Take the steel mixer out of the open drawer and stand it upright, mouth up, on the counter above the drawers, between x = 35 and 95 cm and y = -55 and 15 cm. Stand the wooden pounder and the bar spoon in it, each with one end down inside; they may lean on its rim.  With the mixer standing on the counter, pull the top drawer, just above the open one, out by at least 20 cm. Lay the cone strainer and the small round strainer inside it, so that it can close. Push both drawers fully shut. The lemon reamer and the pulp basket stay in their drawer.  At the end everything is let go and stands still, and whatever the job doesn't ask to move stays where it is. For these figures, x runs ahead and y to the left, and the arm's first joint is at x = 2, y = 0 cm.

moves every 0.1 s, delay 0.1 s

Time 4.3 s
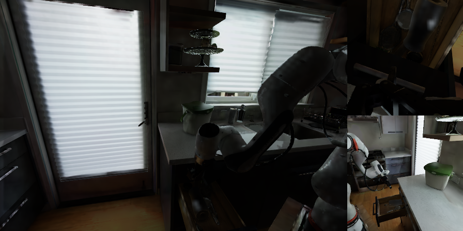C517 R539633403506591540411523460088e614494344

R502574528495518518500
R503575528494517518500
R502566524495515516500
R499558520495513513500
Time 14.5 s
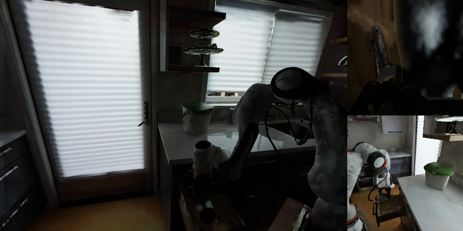C517 R539666396508599507401509490073e608512382

R485446516537502488490
R487439522537502492490
R487434526537502495490
R486427529537501498490
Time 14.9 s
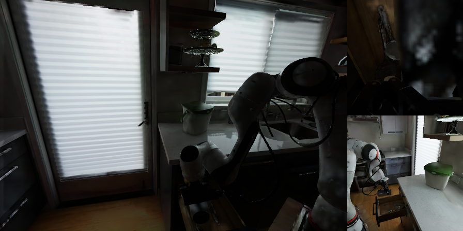C517 R533653395520591537403523496073e600506367

R486422531537500500490
R485417532537499502490
R485414532537498503490
R485413531537497504490
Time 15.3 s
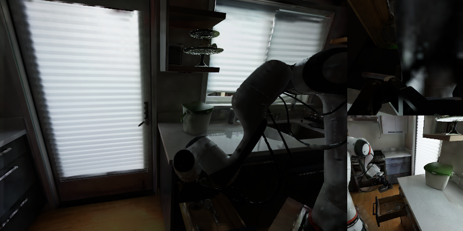C517 R528633401521574564403525503073e600501355

R485412531537497504490
R485415532537497505490
R485417533537497505490
R486424536536496506490
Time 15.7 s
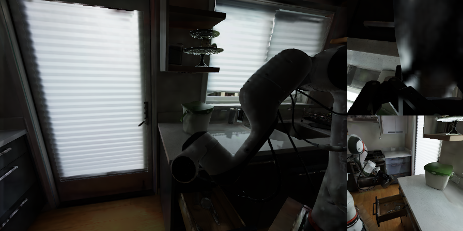C517 R523610407517550585402520508073e602498347

R487430539536495506490
R490439545536494506490
R493446549535493506490
R496458553535492506490
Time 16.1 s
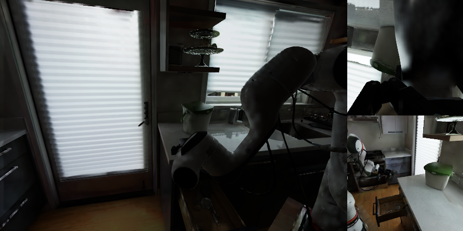C517 R520591418511520597401513509073e601498346

R498468556534491506490
R500478557534490506490
R500485556533490506490
R499493548529490505490
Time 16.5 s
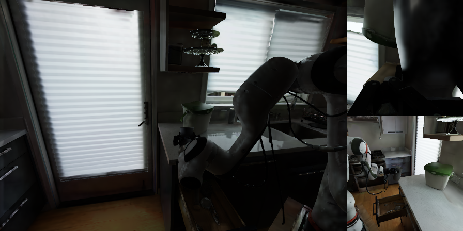C517 R521582434504490599400507505073e598501352

R497499539525491505490
R494506524517493504490
R491509512511495504490
R489508504507496504490
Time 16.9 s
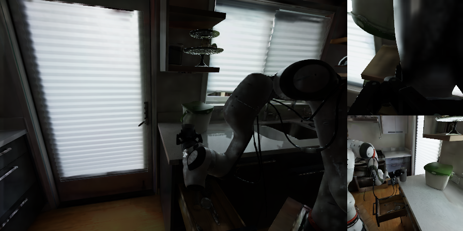C517 R523585446499471596400505501073e591507361

R488505501506496503490
R489501501506496503490e493513516
R491499501506496503490e496512516
R493498502506497503490
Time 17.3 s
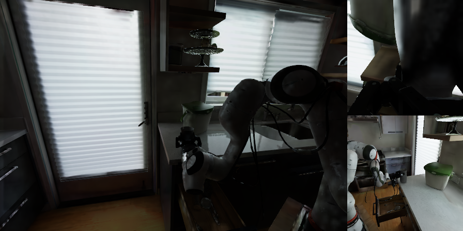C517 R522589446498469595400505500073e588511364

R494498503505497503490
R494498503504497503490
R494498503503497503490
R494498502503497503490
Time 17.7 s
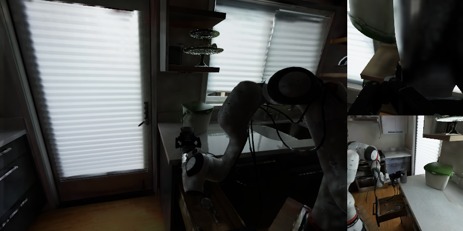C517 R522589446498467595400504500073e588512366

R494498502503497503490
R494498502503497503490
R496498502503497502490
R497498502502498502515
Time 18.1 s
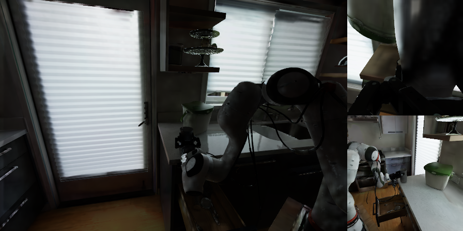C517 R521589446497466594400503498073e588513367

R499498501502499501515
R499498500501500501515
R499500499500500500508
R500502499
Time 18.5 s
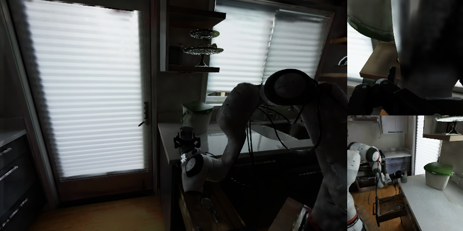C517 R521588447497464593400501497088e588514368

R501503499
R501503499
R501503499
R501502499
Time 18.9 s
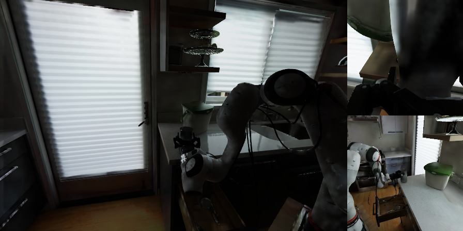C517 R520588447497464593400501497088e588514368

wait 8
R501502492
R501505484
R503511469499500500500
R504514457498501501500
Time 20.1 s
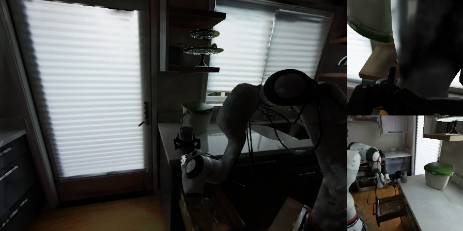C517 R520590445496465594400503497088e587514368

R507516451493501502500
R508516451489501503500e506491491
R512513458481500505500e523476484
R516508466474500506500
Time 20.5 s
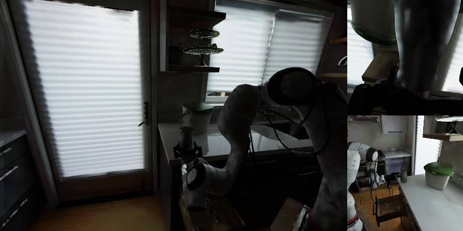C517 R521596430496474596400502497088e587512364

R518505474468500507500
R520500478466500508500
R520497477467499508500
R521496476467499507500
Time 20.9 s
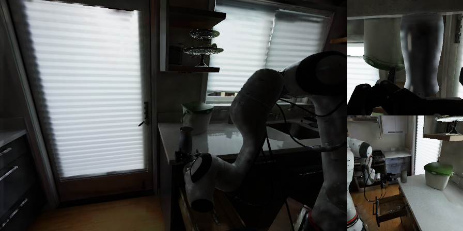C517 R523602421498507600400493499088e597503356

R521497475468498505500
R520497475468498505500
R520497475468498505500
R519498475468498505500
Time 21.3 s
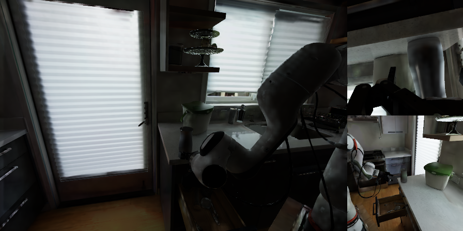C517 R527606413496543590401486502088e612493337

R519499477468498505500
R518502477468498506500
R518507477468497506500
R517511476467497506500
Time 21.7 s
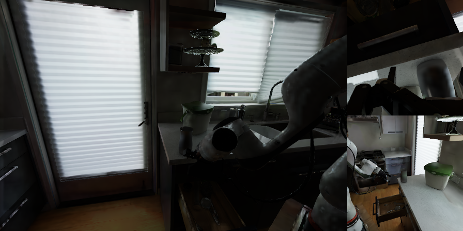C517 R532607405492572569402481508088e623492324

R517519477467497506471
R517525478467497507471
R518536483468496507475
R519546488469496507485
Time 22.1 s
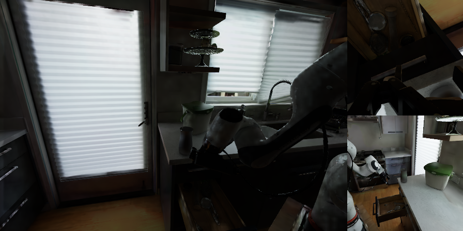C517 R537613398486590541404478516069e630491325

R519559499475497505495
R517569509481497504500
R514575521491498502500
R512577530499498500500
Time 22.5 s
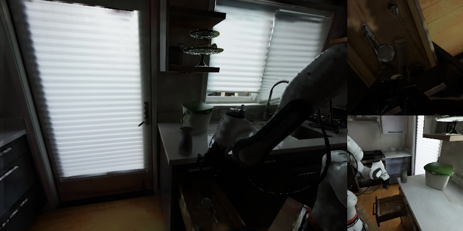C517 R543627397479596516405476521058e628491337

R510578537506499499500
R509578540509499498500
R507578544511499497500
R506578546512499497500
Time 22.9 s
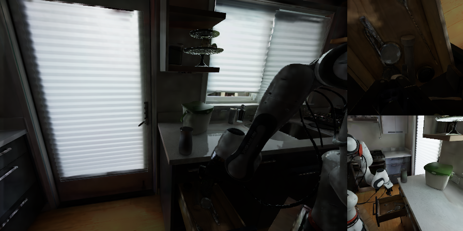C517 R548646405478596520406474520058e609497350

R503570543511499497500
R503563539510499497500
R501549531507498498500e457548536
R499536525506498498500e470538528
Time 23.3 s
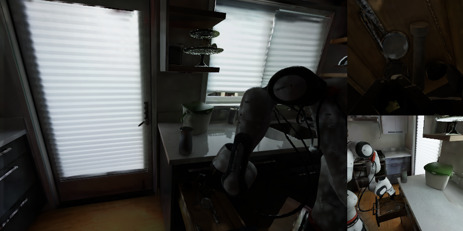C517 R550664415480594529405474519058e590509363

R498523518504498499500
R497513512503498500500
R496507507
R498504505
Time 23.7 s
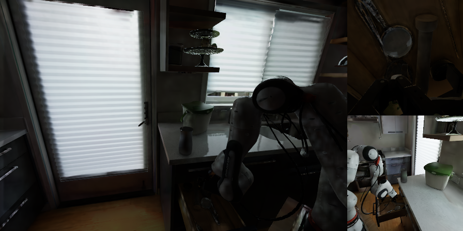C517 R551671419481593532405474517058e584516368

R498504504
R498504504
R499504503
R499504503
